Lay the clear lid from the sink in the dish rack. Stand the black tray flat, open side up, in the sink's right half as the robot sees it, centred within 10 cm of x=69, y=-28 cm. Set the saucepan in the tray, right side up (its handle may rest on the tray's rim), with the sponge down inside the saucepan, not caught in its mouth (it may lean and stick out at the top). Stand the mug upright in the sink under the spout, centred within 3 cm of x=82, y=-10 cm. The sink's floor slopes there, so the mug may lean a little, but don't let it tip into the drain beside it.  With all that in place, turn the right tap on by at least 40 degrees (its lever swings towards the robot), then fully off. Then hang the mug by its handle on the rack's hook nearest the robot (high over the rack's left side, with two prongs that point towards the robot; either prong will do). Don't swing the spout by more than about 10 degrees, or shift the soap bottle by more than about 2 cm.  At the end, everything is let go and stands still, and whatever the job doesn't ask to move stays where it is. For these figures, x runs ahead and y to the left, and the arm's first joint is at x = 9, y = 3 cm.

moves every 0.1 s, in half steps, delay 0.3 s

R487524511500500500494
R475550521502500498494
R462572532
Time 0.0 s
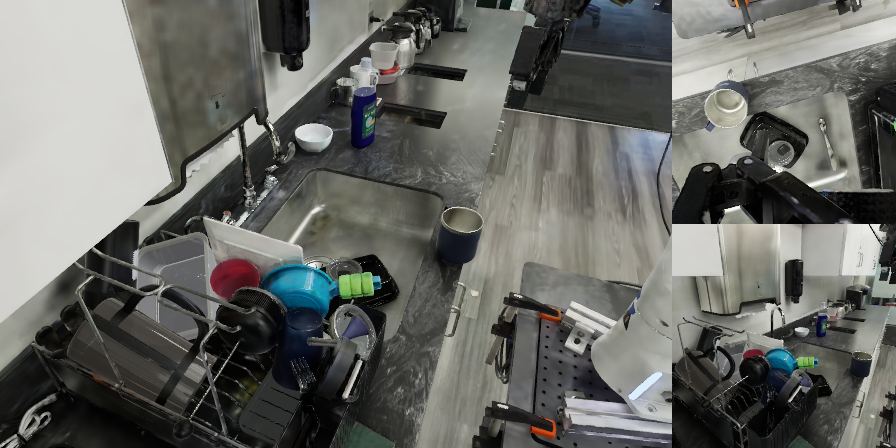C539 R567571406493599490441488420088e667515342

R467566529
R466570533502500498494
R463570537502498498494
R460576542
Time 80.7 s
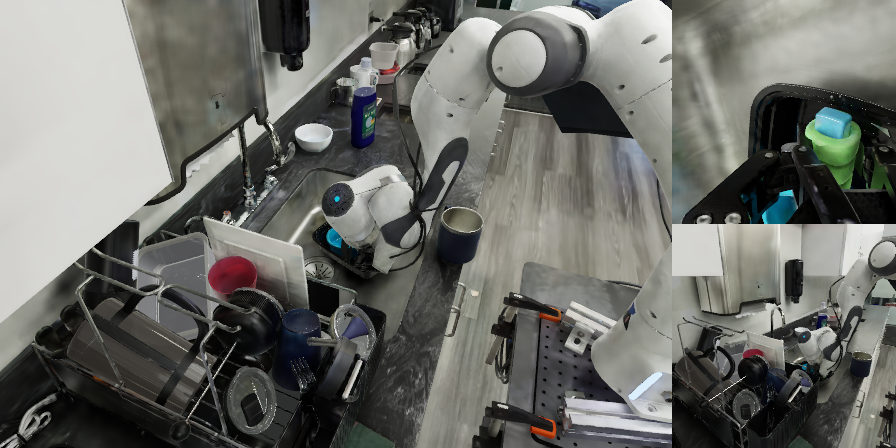C539 R527702467532583546448556436039e572552412

hold
hold
hold
hold
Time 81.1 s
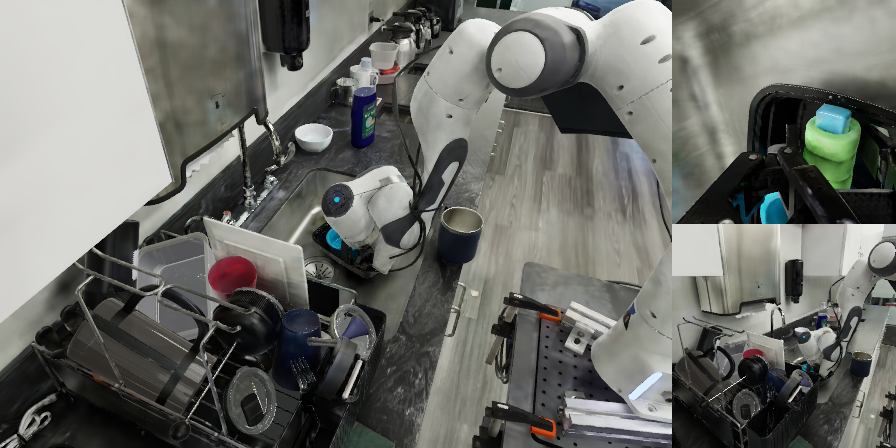C539 R527702467532583546448556436048e572552412

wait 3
R490466479
R478434460
R483400437496500501500
R500374416494498501500
R531358400491498502500
R544386422
R560386417492498500500
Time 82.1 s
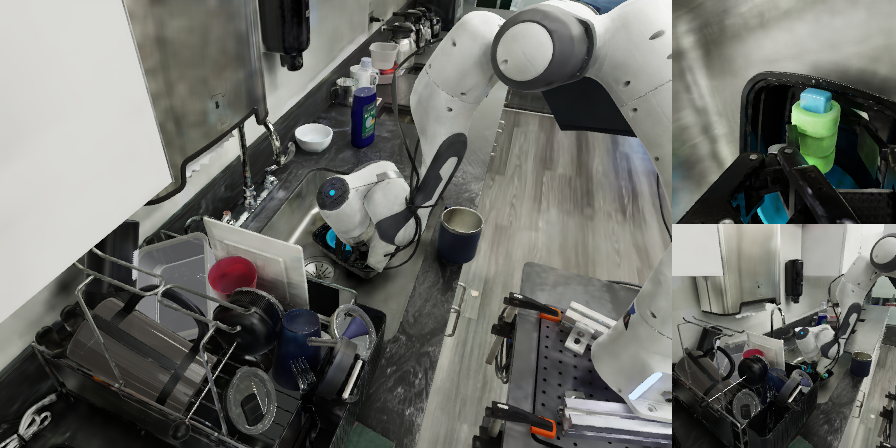C539 R522695461529585543446552434048e574546409

R566390408489498502500
R567384394485496505500
R565382381484496507500
R567384374486496509500
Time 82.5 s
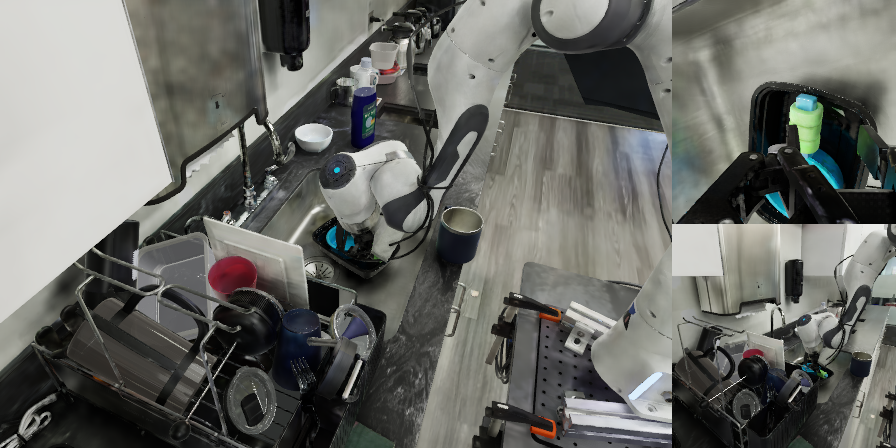C539 R524682451527587541446549431048e580533403

R566402379488496508506
R564422387490496506506
R560436399490496506505
R553452401492496506508
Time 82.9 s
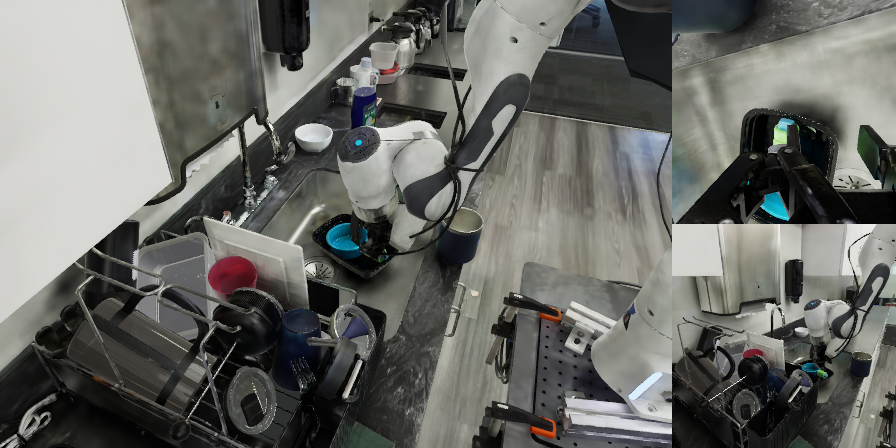C539 R530666433522592532445538426049e591518393

R548460404492496506508
R546466404493496505508
R540472431
R538476431497496503507
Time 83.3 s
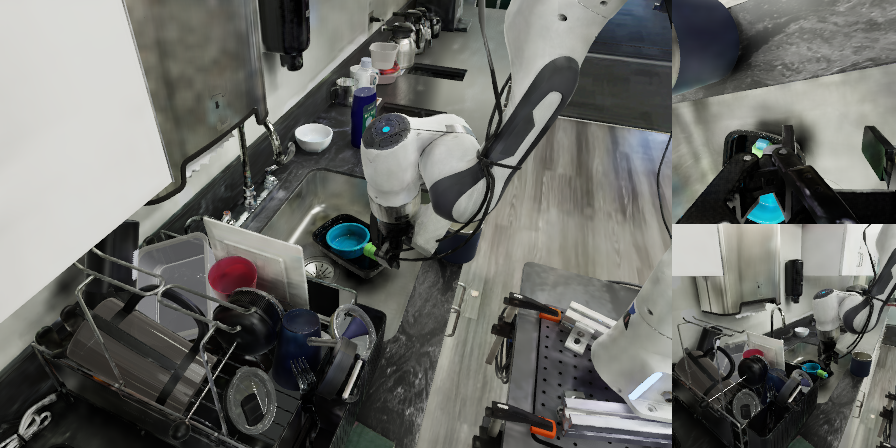C539 R534660418518595526444531423062e599510382

R535480424497496505507
R537482410495496505505
R533482425
R532482423497496503508
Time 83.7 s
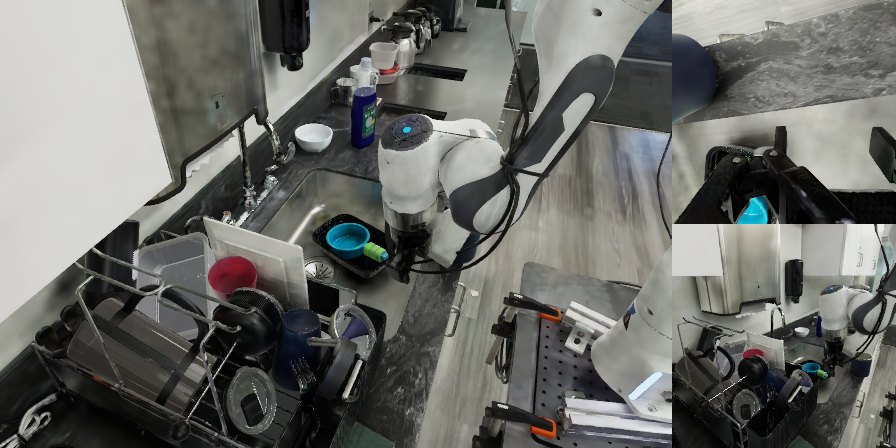C539 R537658406515597522444526421069e603507374

R528482420497496505508
R530484410495496505506
R528486428
R522486427499496504508
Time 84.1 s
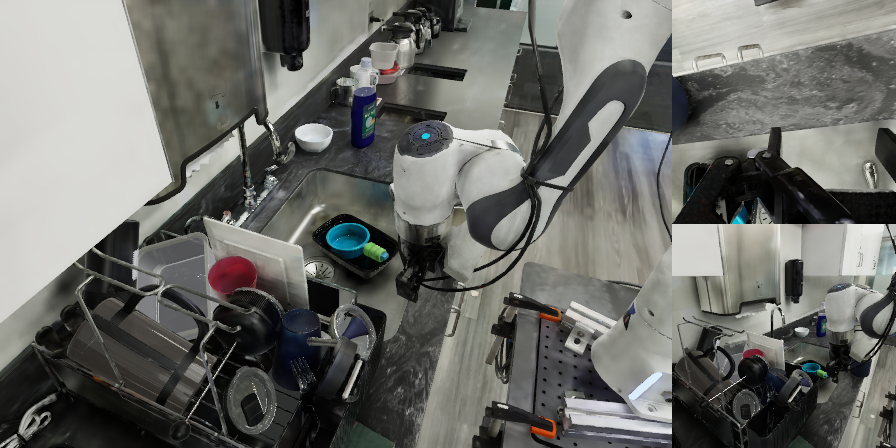C539 R540657394512598517444521419077e607505367

R517488422499496506508
R514490411494496507506
R515492434
R509492432501496506500
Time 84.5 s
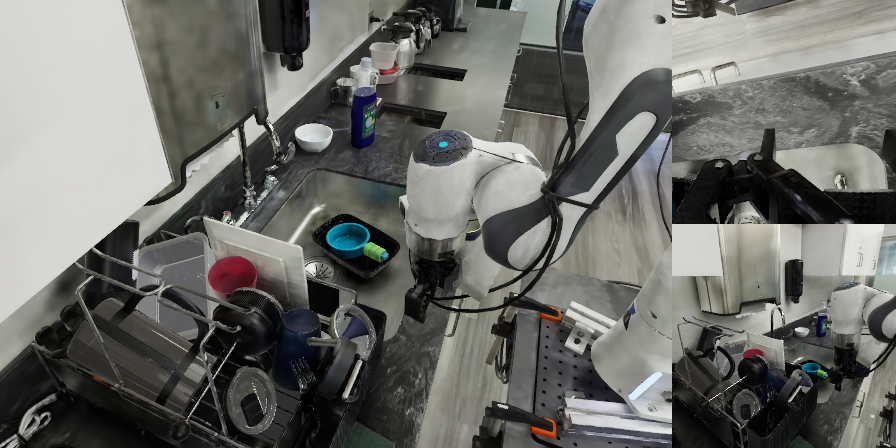C539 R541657384510599513445517418082e610504361

R504496429502496509500
R497498413504498511500
R490502406505500513500
R485502404507500516500
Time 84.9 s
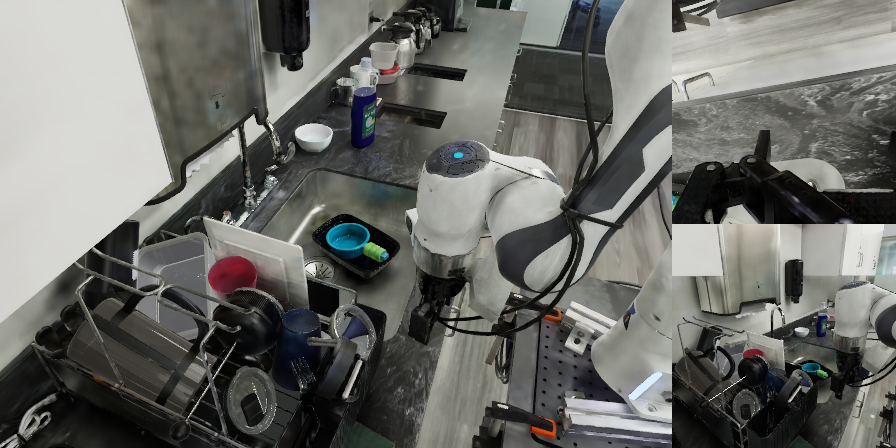C539 R540656371506599510446512417085e612503356

R480504407506500518500
R488506436508500512500
R486510444506502512500
R480514444504502511500
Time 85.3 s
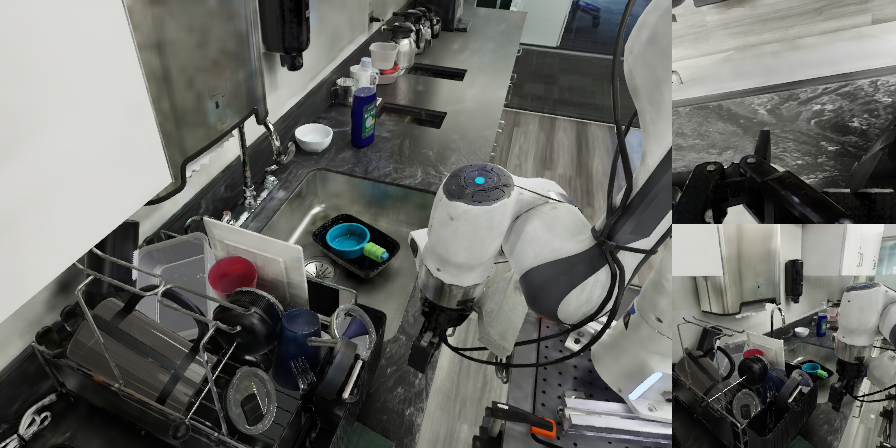C539 R537656359499599511446508416085e613503354

R471516438504502511500
R464516432502502511500
R457516429499502512500
R453518428499502512500
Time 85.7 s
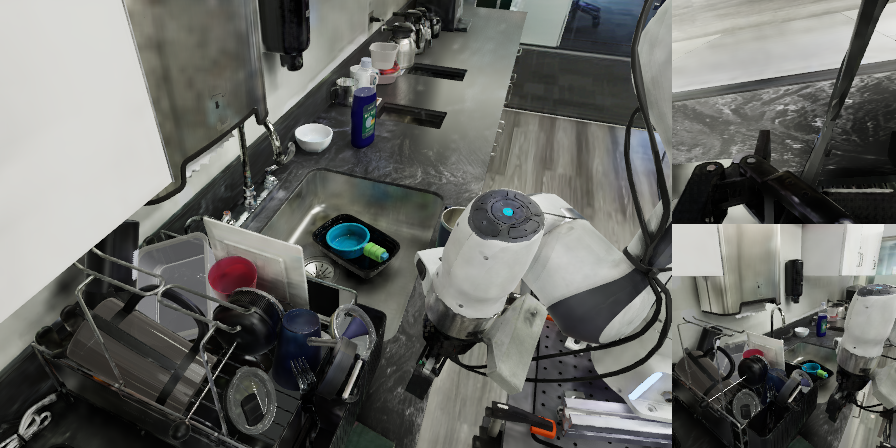C539 R534657350491599514447508416085e611504354

R453518428499502512500
R453518426502502511500
R456518433506504510500
R458516441506504510500
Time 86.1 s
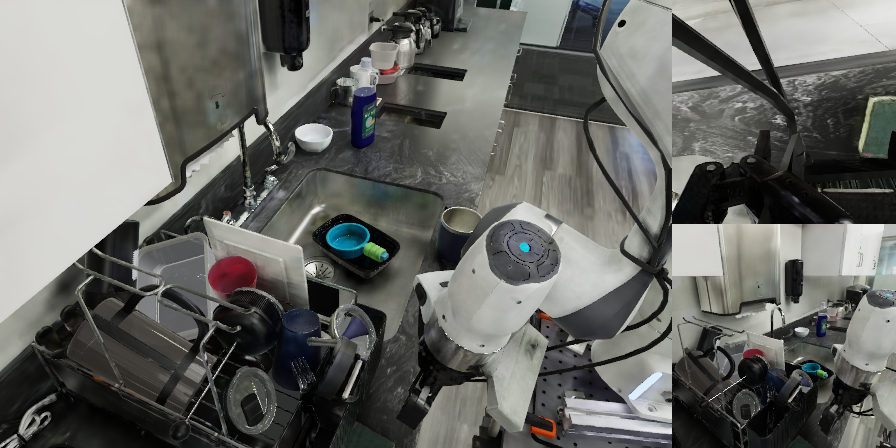C539 R528658340483598515448504415085e604505358

R461514452506504510500
R467512466506502508500
R473512475506502508500
R476510480507502506500
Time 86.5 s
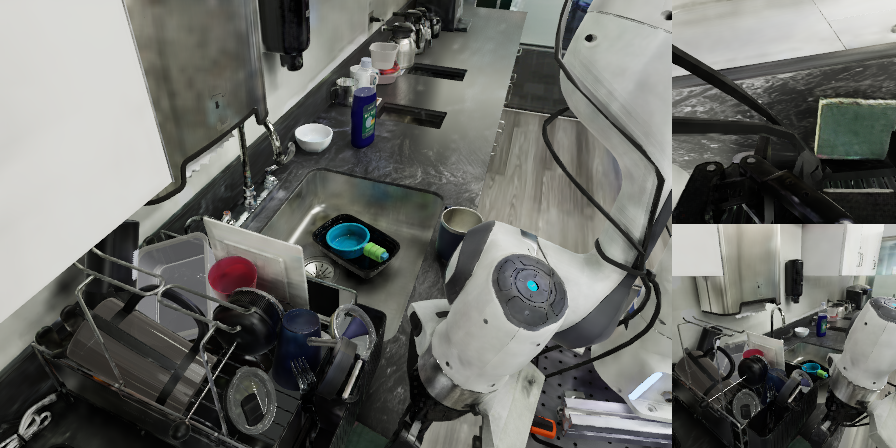C539 R522660330478597514448501415085e596508362

R479508483507502506500
R481508485507502506500
R482506488506502508500
R482506488508502508500
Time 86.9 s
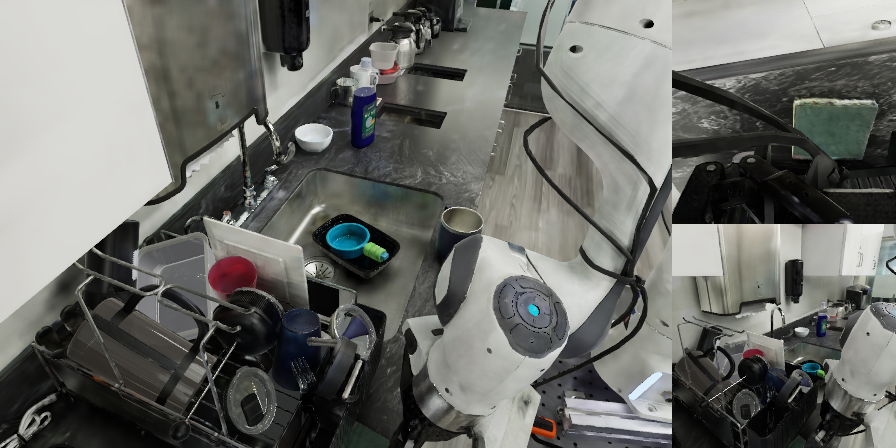C539 R519661325476596514448500415085e591510363

R486506491507502506500
R487504495507504506500
R490504500507504504500
R491502502507502504500
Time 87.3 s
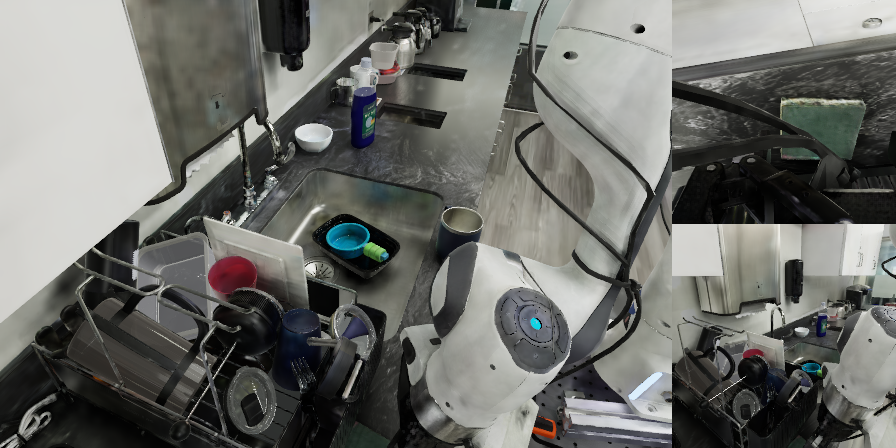C539 R518661322474596515448499415085e589511363

R493502503507502504500
R493502503505502503500
R493502503505502503500
R496502501
